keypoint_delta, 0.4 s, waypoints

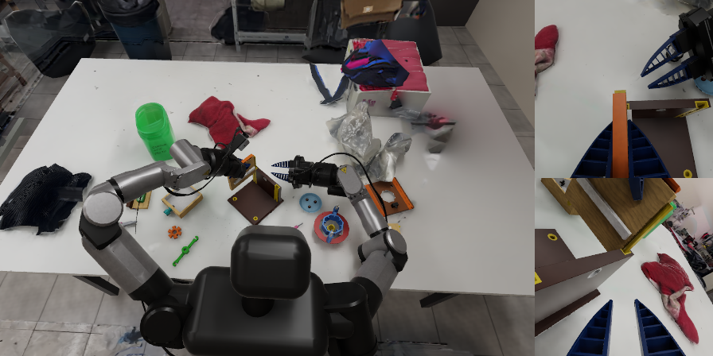R 27 954 671, -90 29 33, 7 -64 76, 23. L -80 876 638, 51 71 48, 70 -1 -71, 12. Camera 1051, 0 83 55, 100 0 0

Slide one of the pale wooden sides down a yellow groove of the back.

R500500500499503496500497503 L500507500491501509508501492
